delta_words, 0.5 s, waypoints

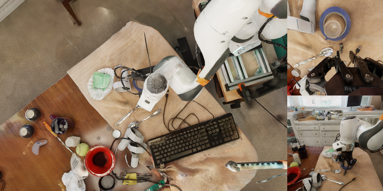R 48 1061 126, 1 100 1, 97 -1 24, 35. Camera 1152, 0 99 11, 100 0 0

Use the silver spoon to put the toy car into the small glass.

R left 1 down 58 near 2 tipaway 0 close 7
